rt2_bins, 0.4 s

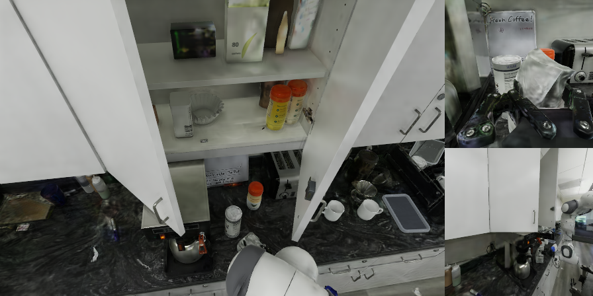R 589 -150 168, 98 20 -7, 19 -98 -3, 64. Camera 153 -60 1166, 70 6 -72, 9 -100 0

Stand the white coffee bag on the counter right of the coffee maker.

0 128 128 129 127 127 128 182
